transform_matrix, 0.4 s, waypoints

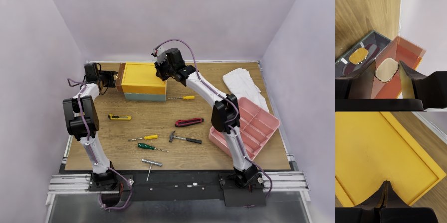R 526 88 165, 57 65 -50, 75 -66 0, 0. L 552 320 113, 79 -17 -59, 60 -3 80, 37. Camera -165 43 961, 50 -1 -87, -1 -100 0
right matrix: 0.326 0.751 0.575 0.526 0.377 -0.661 0.649 0.088 0.867 0.005 -0.498 0.165; gripper: 0.000
left matrix: 0.154 0.597 0.787 0.552 0.985 -0.027 -0.173 0.320 -0.082 0.802 -0.592 0.113; gripper: 0.037

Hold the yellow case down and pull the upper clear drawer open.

right matrix: 0.341 0.753 0.563 0.527 0.382 -0.658 0.649 0.088 0.859 -0.006 -0.512 0.154
left matrix: 0.175 0.595 0.784 0.559 0.980 -0.032 -0.194 0.375 -0.090 0.803 -0.590 0.112; gripper: 0.000
